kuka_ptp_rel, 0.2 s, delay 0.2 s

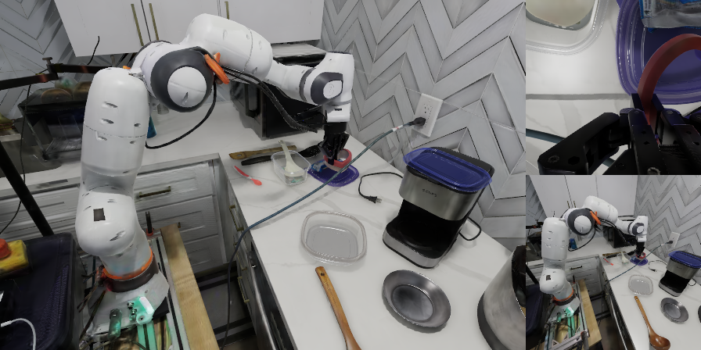R joints 0 21 5 -92 -6 117 87, 677 40 96, 5 -6 -100, 98 18 4, 11. Camera 119 -564 582, 36 74 -57, 90 -44 -2

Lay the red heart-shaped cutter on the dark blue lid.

PTP_REL {A1 0.19, A2 0.90, A3 -0.23, A4 0.51, A5 0.04, A6 0.13, A7 1.07}
GRIP(0.0)
